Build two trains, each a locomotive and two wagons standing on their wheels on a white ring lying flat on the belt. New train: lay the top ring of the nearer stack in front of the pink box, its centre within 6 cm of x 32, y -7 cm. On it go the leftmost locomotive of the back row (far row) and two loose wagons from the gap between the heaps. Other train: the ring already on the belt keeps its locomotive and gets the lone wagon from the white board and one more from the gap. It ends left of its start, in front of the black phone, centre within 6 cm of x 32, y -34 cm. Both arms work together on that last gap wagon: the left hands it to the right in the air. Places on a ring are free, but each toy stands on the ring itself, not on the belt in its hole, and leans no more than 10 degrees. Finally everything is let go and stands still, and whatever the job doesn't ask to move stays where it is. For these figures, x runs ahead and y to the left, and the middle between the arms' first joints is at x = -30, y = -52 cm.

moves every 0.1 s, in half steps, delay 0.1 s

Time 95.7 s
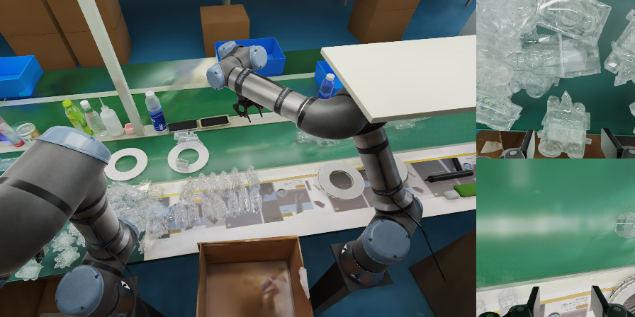C551 R519693463537591482592467523052 L320729322479595478597522504066

L501510496
L501510496500502500500
L501510496
L501508496
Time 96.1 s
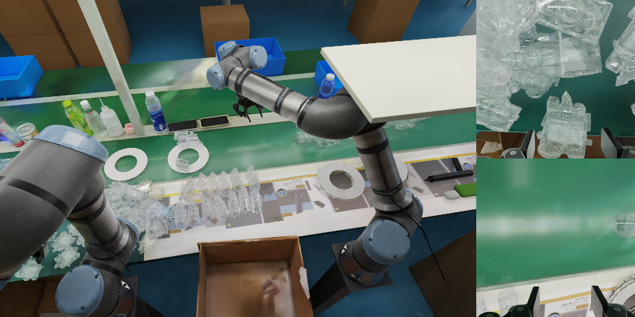C551 R519693463537591482592467523052 L319730321479595478597522503066

L501508496
L501508496
L501508496
L501510496
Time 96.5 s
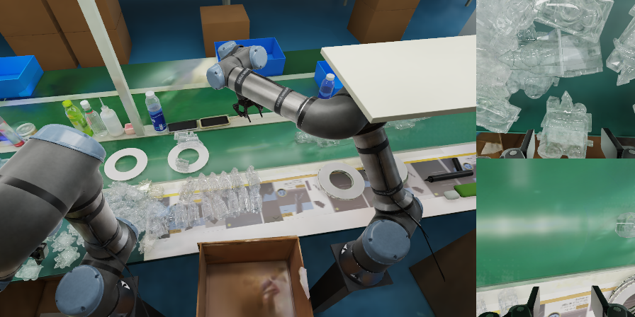C551 R519693463537591482592467523052 L319731321479595478597522503066

L501510496
L500510498
L500510498
L500510498
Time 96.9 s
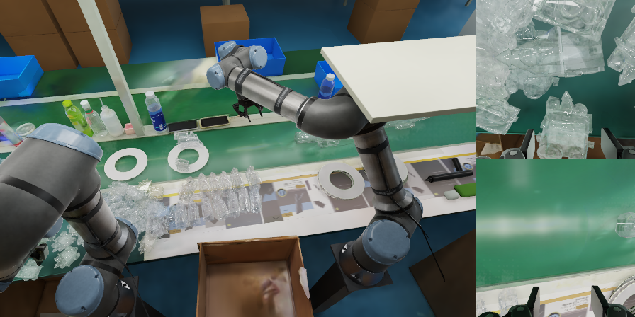C551 R519693463537591482592467523052 L319732321479595478597522503066

L500510498
L500510498
L500510498
L500510498
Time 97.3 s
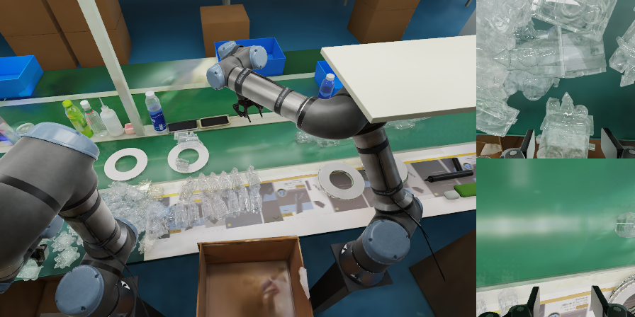C551 R519693463537591482592467523052 L319733321479595478597522503066

L500510498
L500510498
L500508498
L500508498
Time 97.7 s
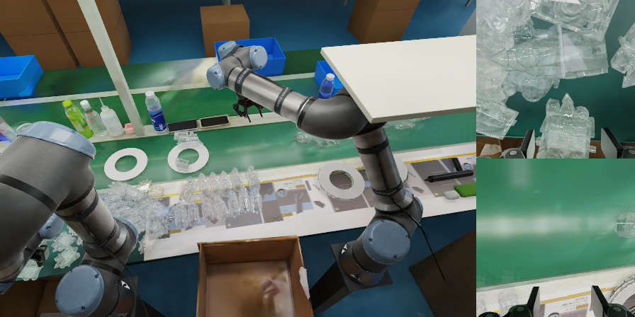C551 R519693463537591482592467523052 L319734320479595478597522503066

L500508498
L500508498
L500508498
L500508498
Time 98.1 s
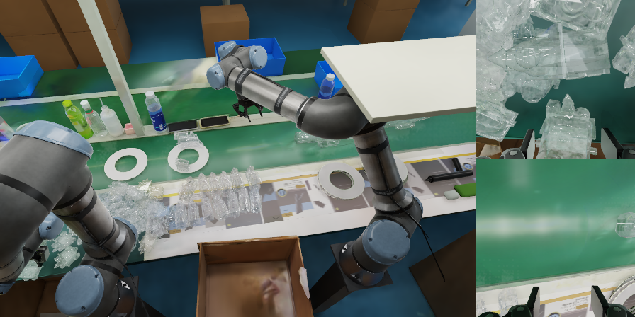C551 R519693463537591482592467523052 L318735320479595478597522503066

L501508496
L501510496
L503510496
L502510498
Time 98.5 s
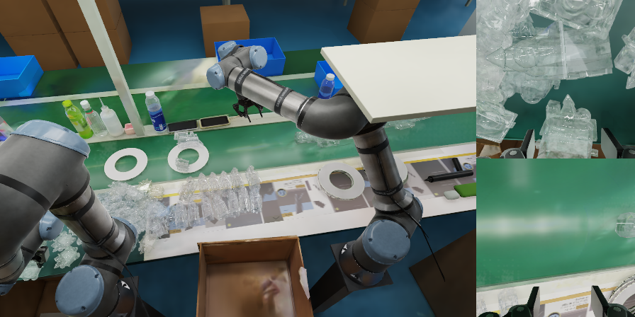C551 R519693463537591482592467523052 L318735320479595478597522503066

L500510498
L500510498
L500510498
L500510498
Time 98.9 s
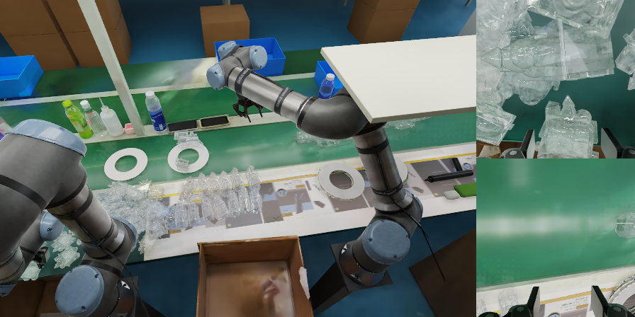C551 R519693463537591482592467523052 L318736320479595478597522503066

L500510498
L500508498
L500508498
L500508498
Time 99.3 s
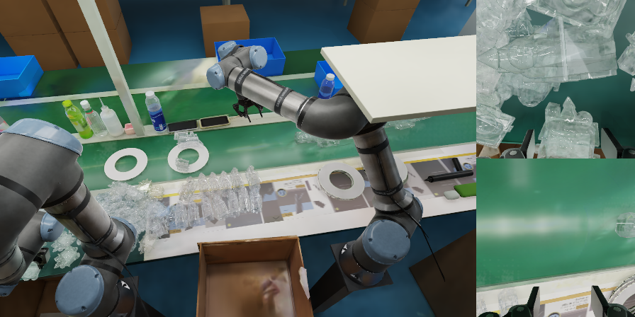C551 R519693463537591482592467523052 L318737319479595478597522503066

L500508498
L502506498
L502504498
L502504498
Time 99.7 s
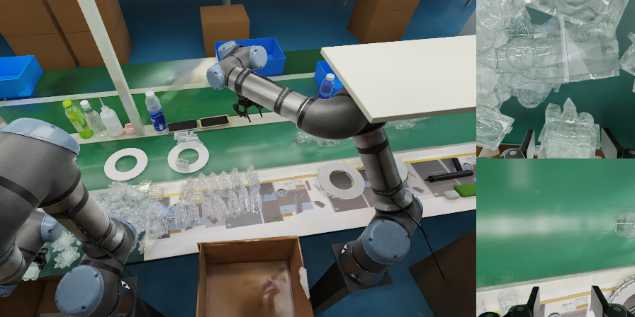C551 R519693463537591482592467523052 L318738319479595478597522503066

hold
hold
hold
hold
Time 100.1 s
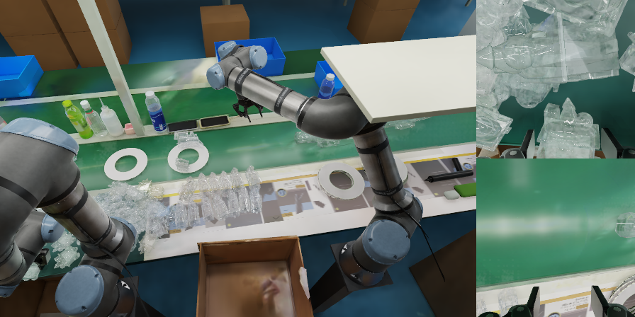C551 R519693463537591482592467523052 L318738319479595478597522503066

hold
hold
L500498500500502500460
L500498500500502500460
L500498500500502500460
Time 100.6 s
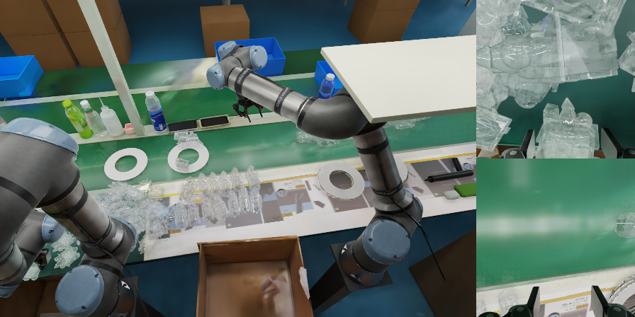C551 R519693463537591482592467523052 L318739319479595478598522502066

L500496500
L500496500500500500460
L500498500500500500460
L500490500500500500460
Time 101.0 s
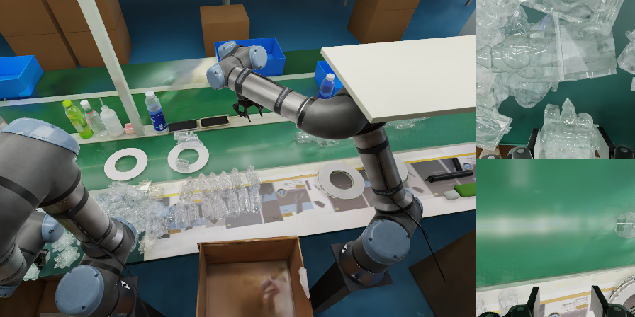C551 R519693463537591482592467523052 L318738319479595478598522502057

L500482500
L500460500
L498442502
L498420502
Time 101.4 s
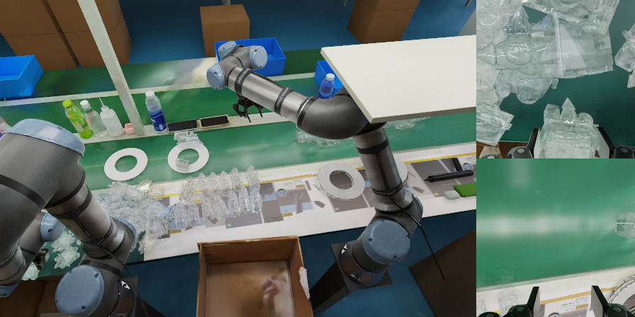C551 R519693463537591482592467523052 L318735319479595478598522502057

L498404502
L498402502505502497490
L500404502507506493490
L500408502514514486490
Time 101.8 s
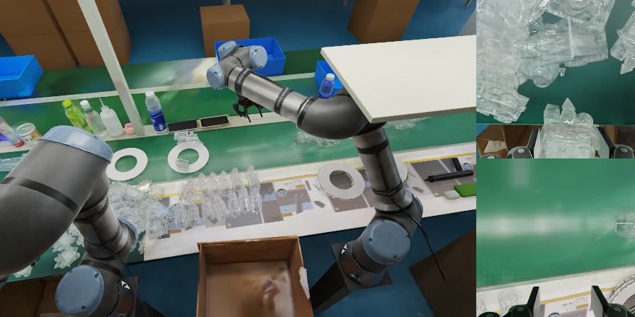C551 R519693463537591482592467523052 L318724319480596479598521501057

L500412502521520481490
L502414502526524478490
L502414502528528476490
L502414502530528474490
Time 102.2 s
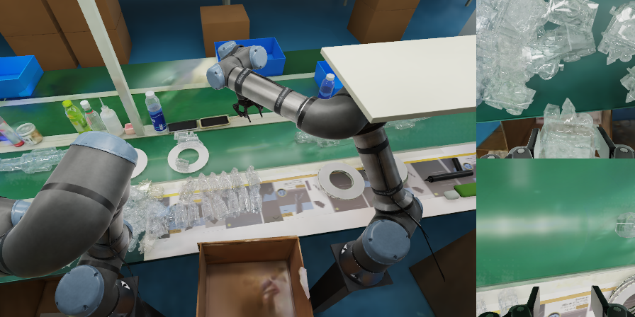C551 R519693463537591482592467523052 L318714319486598488599513495057

L502414502530530474490
L502414502526526476490
L500414502523522479490
L500434502516516486490
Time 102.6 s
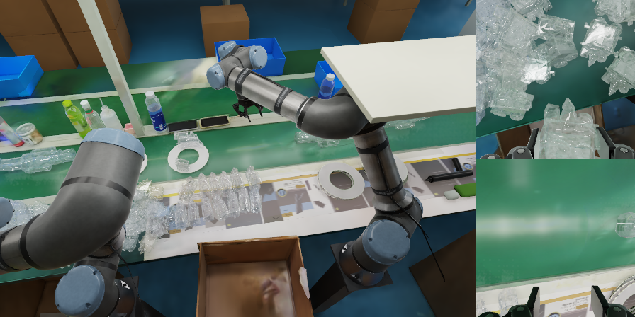C551 R519693463537591482592467523052 L319704320497600501599504484057

L500454502509510491490
L498474500505506495490
L498486500
L498494500
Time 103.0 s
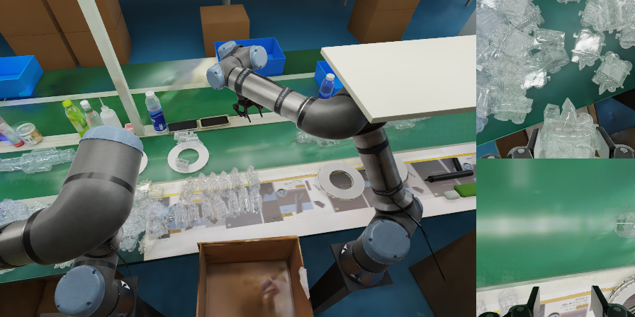C551 R519693463537591482592467523052 L319699320500600505598501480057

hold
hold
hold
hold
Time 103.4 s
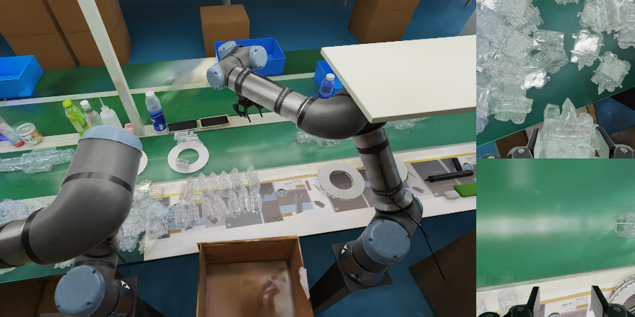C551 R519693463537591482592467523052 L318699320501600505598500480057

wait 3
L501502510502504498490
L502506539509514493490
L506512582518530485490
L516518634530550472490
L531524689542568460490
L552528736554584449490
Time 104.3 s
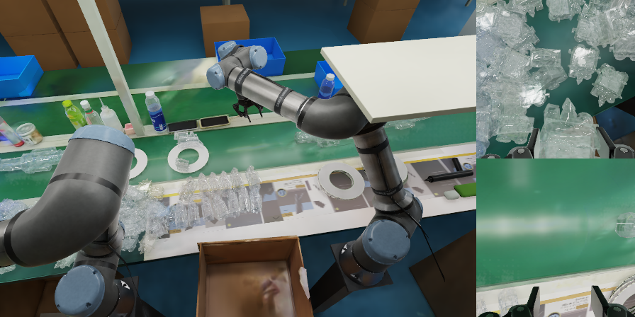C551 R519693463537591482592467523052 L319700331510599513594495466057

L576532776564594439490
L568526722552576451490
L591528742555576445490
L618532756559576440490
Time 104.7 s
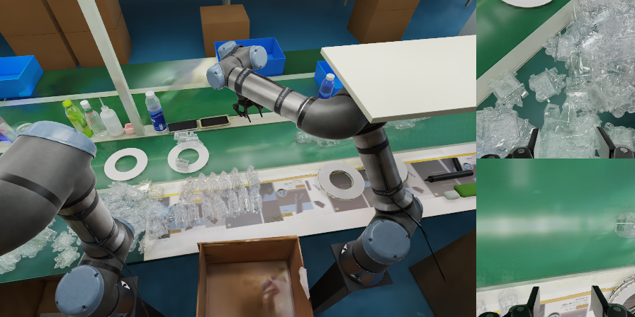C551 R519693463537591482592467523052 L327704360538588527574488433057

L599526707548560451490
L628532729551562443490
L652542739552560437490
L627536691542546450490
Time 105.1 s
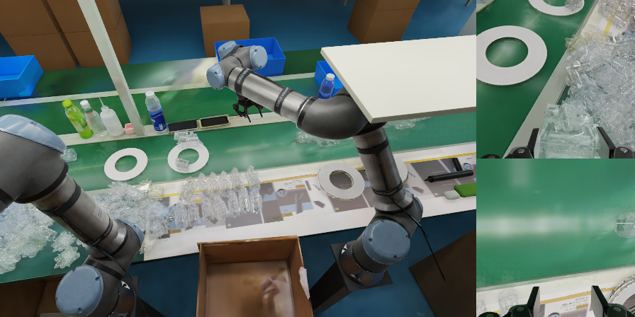C551 R519693463537591482592467523052 L340707388565570530550491414057

L651548705542544446490
L670560705541538443490
L640550662531528454490
L656562663529526454490
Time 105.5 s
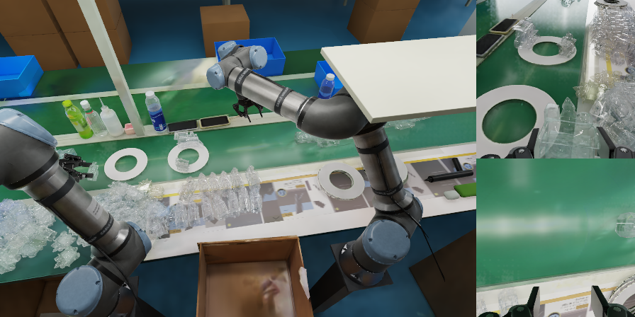C551 R519693463537591482592467523052 L358713413584547527531498405057

L661570653525522455490
L665576644523520457490
L653574624518516462490
L622562593512510472490
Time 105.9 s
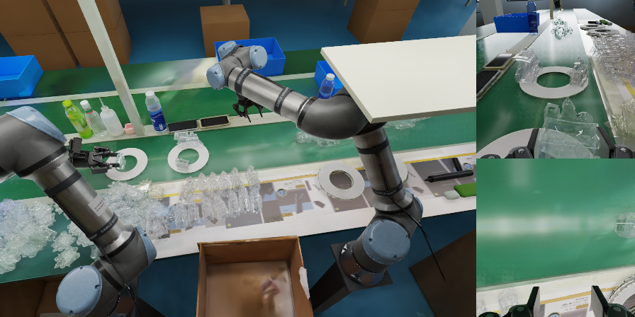C551 R519693463537591482592467523052 L377721431593529523523503403057

L582544561507506481490
L549526536504504488490
L526514518503502494490
L513506508
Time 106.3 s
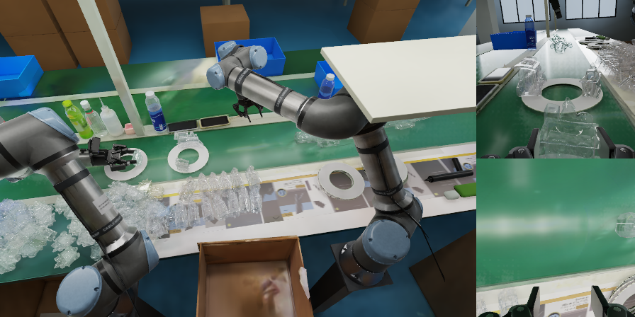C551 R519693463537591482592467523052 L386726438596521521520504402057

L506502503
hold
hold
hold
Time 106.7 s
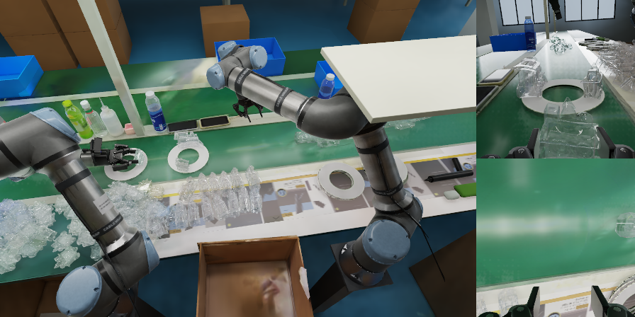C551 R519693463537591482592467523052 L387727438596520521520505402057

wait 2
L500502500
L500504500
L500506500
L500508500
L500508500
L500510500
L500510500
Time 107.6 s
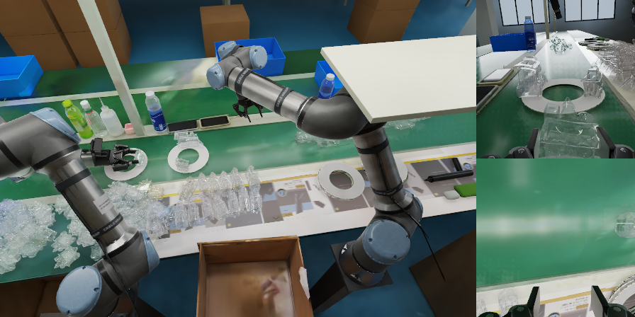C551 R519693463537591482592467523052 L387728438596520521520505402057

L500510500
L500510500
L500510500
L500510500
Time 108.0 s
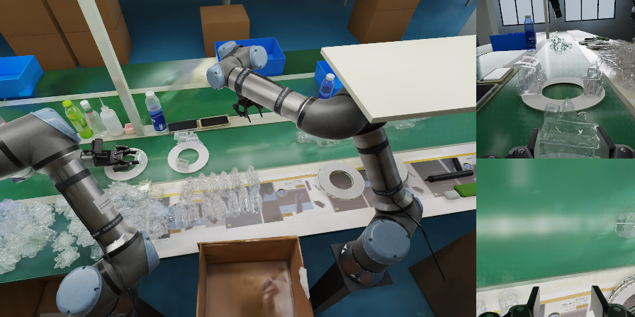C551 R519693463537591482592467523052 L387729438596520521520505402057

L500510500
L500508500
L500508500
L500508500
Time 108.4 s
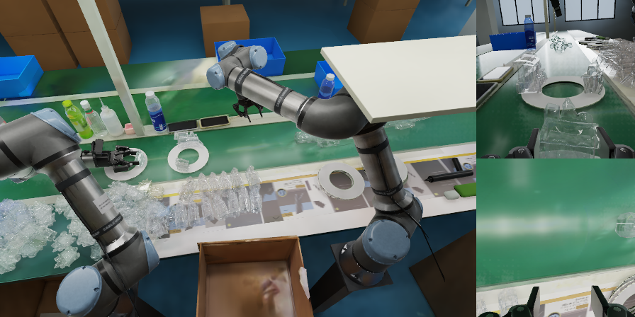C551 R519693463537591482592467523052 L387730438596520521520505402057

L500510500
L500510500
L500500500
hold
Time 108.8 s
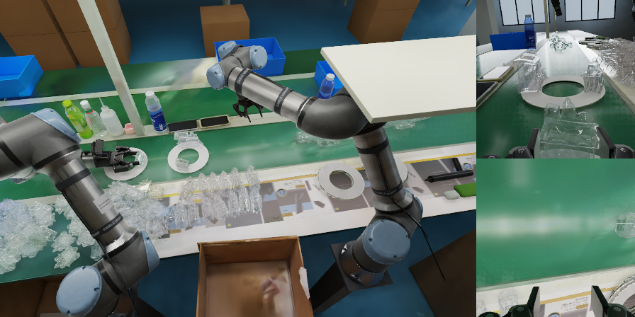C551 R519693463537591482592467523052 L387730438596520521520505402057

hold
L500496500
L500494498
L500492498
L500492498
L500494498
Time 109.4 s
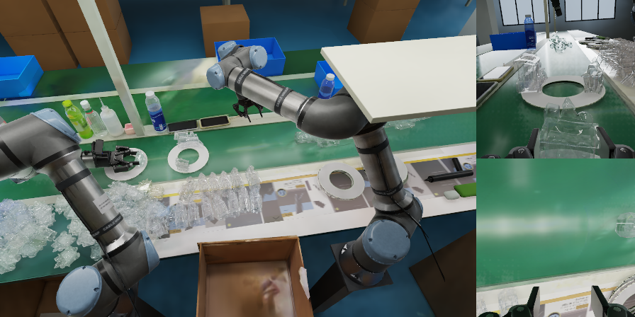C551 R519693463537591482592467523052 L387730438596520521520505402057

L500496498
L500496498
hold
hold
hold
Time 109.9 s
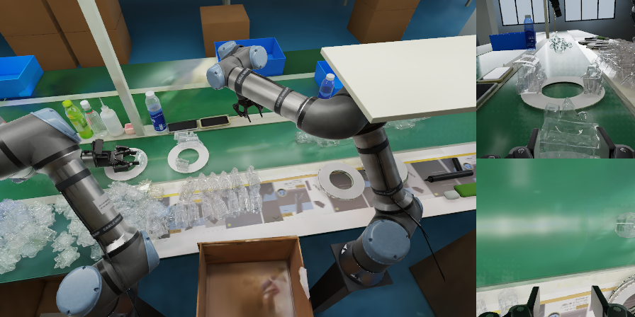C551 R519693463537591482592467523052 L387729438596520521520505402057

hold
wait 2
L500502502500500500519
L500502502500500500519
L500502502500500500519
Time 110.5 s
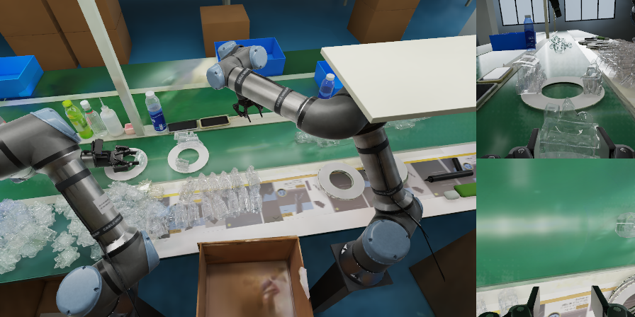C551 R519693463537591482592467523052 L387729438596520521520505402057

L500504502500500500519
L500492502500500500517
L500482500
L500458500
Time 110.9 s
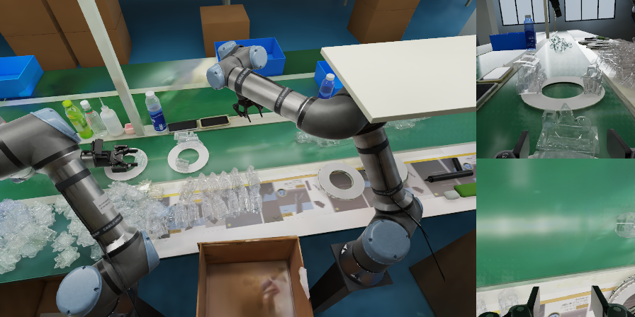C551 R519693463537591482592467523052 L387729438596520521520505402075

L500438500
L500430500
L500432500
L500448500
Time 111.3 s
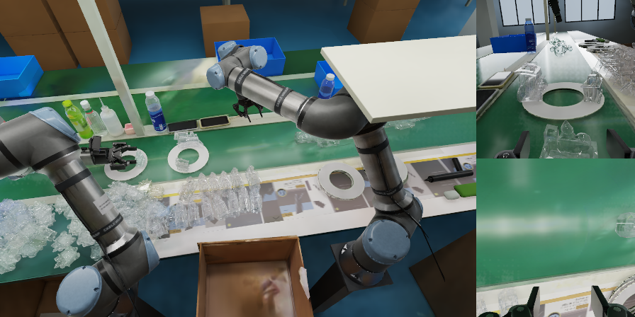C551 R519693463537591482592467523052 L387722438596520521520505402075

L500464500
L500478500
L500488500
L500494500
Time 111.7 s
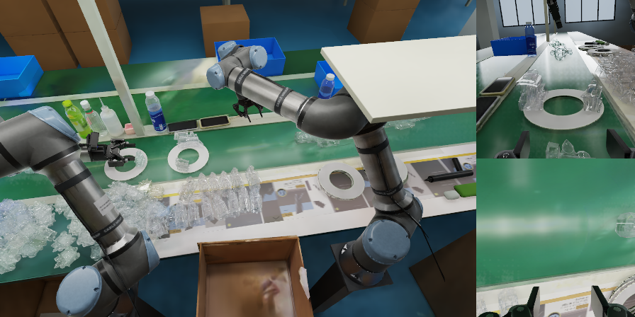C551 R519693463537591482592467523052 L387718438596520521520505402075

hold
hold
hold
hold
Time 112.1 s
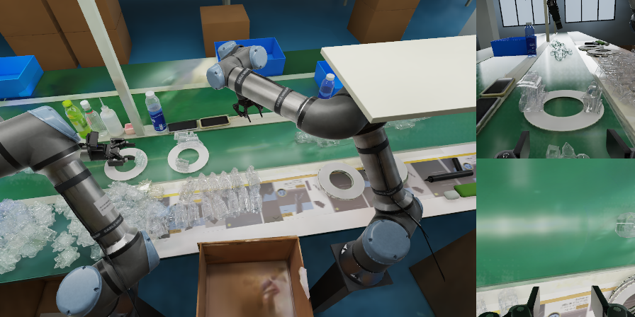C551 R519693463537591482592467523052 L387718438596520521520505402075

L491500495
L466496481502496502500
L432492457501492506500
L388486427502486512500
L348482390502482516500
L316480351503476523500
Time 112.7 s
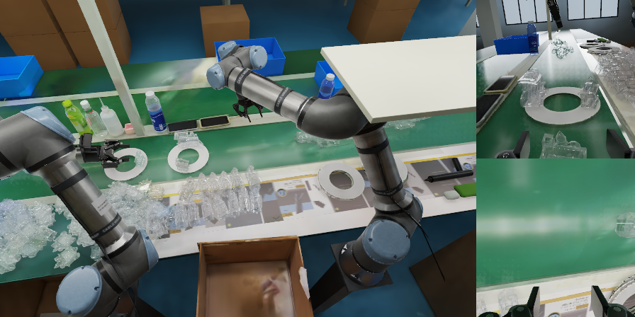C551 R519693463537591482592467523052 L378716433594523524524506403075

L293480313500472526500
L337486344499476522500
L335488318496474526500
L340492288494470527500
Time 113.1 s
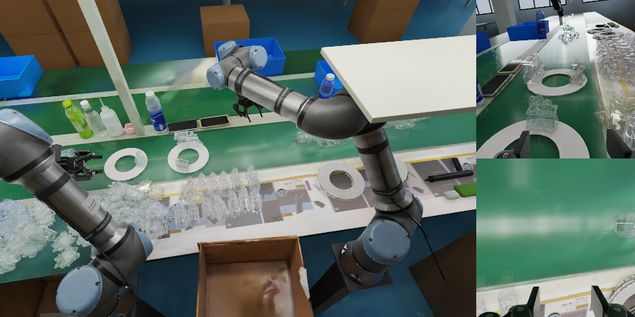C551 R519693463537591482592467523052 L355714413588532534533509406075

L376496326494474523500
L375500291490470527500
L383504264486466528500
L412506307489472523500
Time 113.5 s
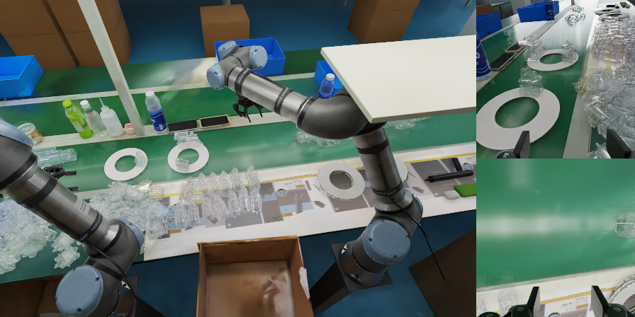C551 R519693463537591482592467523052 L338713389580543543543511410075

L418510279484468524500
L434516262478466525500
L448520237474460526500
L466518291479468521500
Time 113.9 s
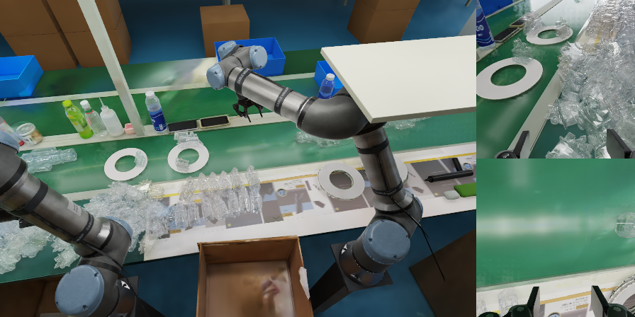C551 R519693463537591482592467523052 L328714362568554550554510416075

L483522289475466519500
L500526296473466516500
L514528296471466516500
L525530306470466514500
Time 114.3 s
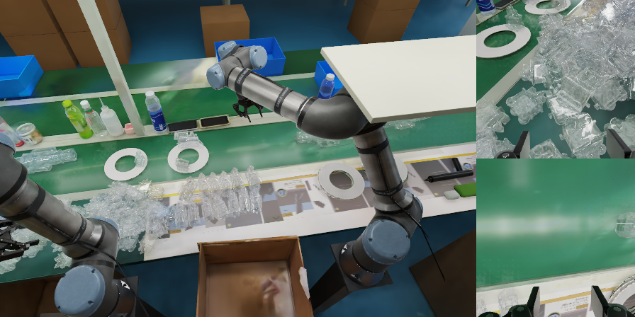C551 R519693463537591482592467523052 L326717336556564552564506424075

L532528329472468512500
L533524361476474509500
L529518399483480506500
L522512436490486502500
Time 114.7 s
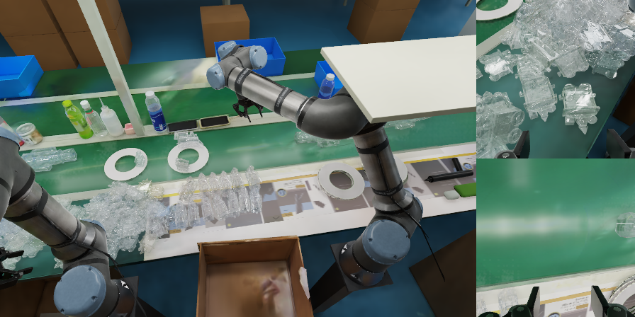C551 R519693463537591482592467523052 L329719316546573551573502432075

L514508464494492501500
L507506483
L503504492
L503502496
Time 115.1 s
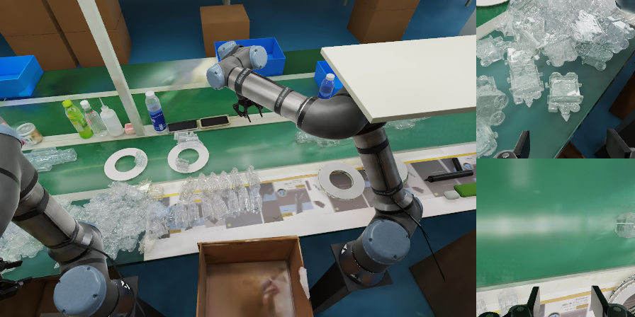C551 R519693463537591482592467523052 L330720312544574551575500434075

hold
hold
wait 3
L505510507500500500485
L510518512500500500485
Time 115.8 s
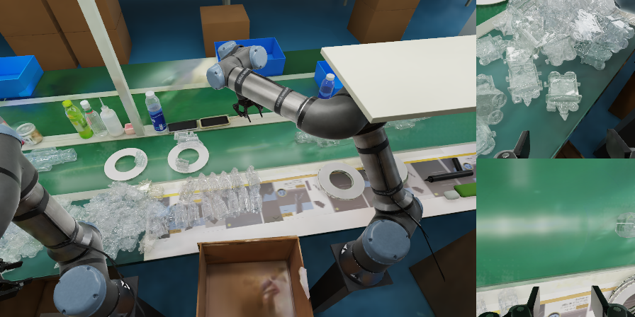C551 R519693463537591482592467523052 L331721312544574551576500435075

L516528517500498500485
L515528518
L517530521500498500495
L519532521
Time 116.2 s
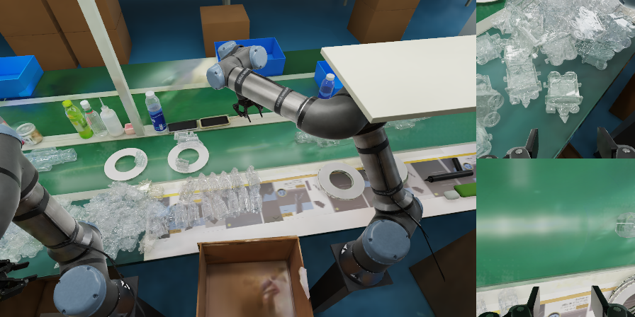C551 R519693463537591482592467523052 L333724314543574551576500435060

L521534523
L517530519
L519532521
L517530519500498500500
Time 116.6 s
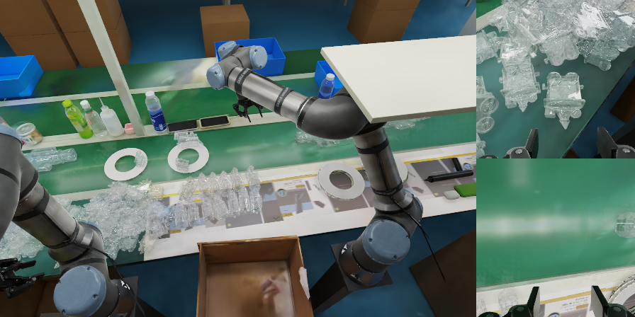C551 R519693463537591482592467523052 L335727316543574551576500435060

L517530519
L517530519
L514524516
L512522516
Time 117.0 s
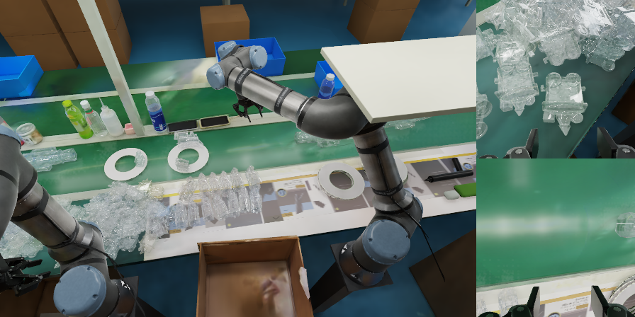C551 R519693463537591482592467523052 L337731318543575551577500436060

L512520514
L512518514
L510518514
L510518514
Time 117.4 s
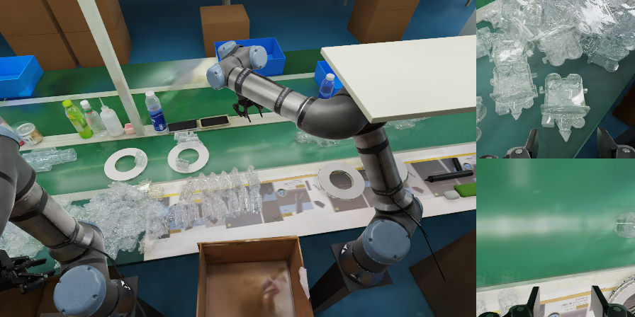C551 R519693463537591482592467523052 L338733320543575551577500436060

L508516513
L508514511
L507512509
L507512509
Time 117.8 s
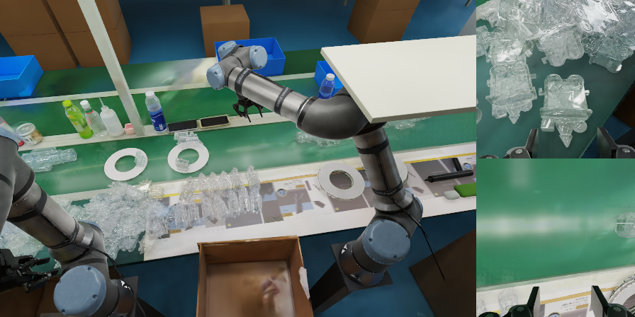C551 R519693463537591482592467523052 L339735321543575551577500436060

L507510509
L505510507
L505508507
L505508507
